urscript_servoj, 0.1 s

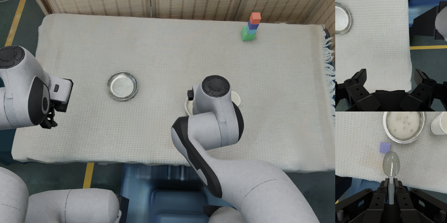R joints 11 -28 15 -159 8 130 -40, 318 -102 201, -2 -2 -100, 25 -97 2, 9. L joints 9 -43 12 -155 10 111 60, 292 374 292, -2 2 -100, -100 1 2, 85. Camera 14 2 1152, 35 2 -94, 11 -99 2
servoj([0.1953, -0.4960, 0.2576, -2.7741, 0.1407, 2.2630, -0.7052]) # right
rq_move(228) # right
servoj([0.1653, -0.7564, 0.2028, -2.7114, 0.1729, 1.9460, 1.0395]) # left
rq_move(0) # left

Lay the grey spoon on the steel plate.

servoj([0.2071, -0.3610, 0.3092, -2.5188, 0.1350, 2.1234, -0.6068]) # right
rq_move(255) # right
